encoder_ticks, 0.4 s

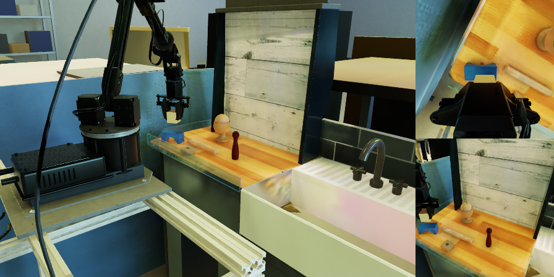R joints 43 34 0 1 56 9, 281 262 81, 0 -1 -100, 54 -84 1, 28. Camera -203 -542 324, 57 76 -32, 80 -60 0
2539,2433,2048,2064,2682,2155,28

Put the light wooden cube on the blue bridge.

2547,2456,2036,2064,2679,2155,0
